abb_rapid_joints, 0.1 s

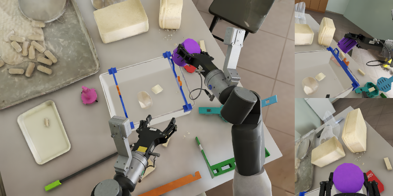R joints 2 -1 10 -119 46 53 -31, 527 -253 184, 89 3 -46, -23 -84 -49, 60. L joints 7 14 35 -125 -40 44 12, 364 -87 155, 59 -71 -40, -56 -71 43, 70. Camera 181 27 968, 30 -12 -94, -38 -93 0
T_ROB_R: MoveAbsJ [2.2,-0.5,10.2,-119.2,46.4,53.1,-30.6], vmax, fine, tool0;
T_ROB_R: g_MoveTo 59.9;
T_ROB_L: MoveAbsJ [7.1,13.5,34.8,-124.7,-39.5,43.8,11.7], vmax, fine, tool0;
T_ROB_L: g_MoveTo 70.0;

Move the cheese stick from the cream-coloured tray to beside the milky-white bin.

T_ROB_R: MoveAbsJ [4.7,-3.6,11.0,-119.6,54.6,52.3,-34.4], vmax, fine, tool0;
T_ROB_R: g_MoveTo 49.8;
T_ROB_L: MoveAbsJ [8.2,8.5,29.1,-125.0,-45.5,44.0,11.9], vmax, fine, tool0;
T_ROB_L: g_MoveTo 70.3;
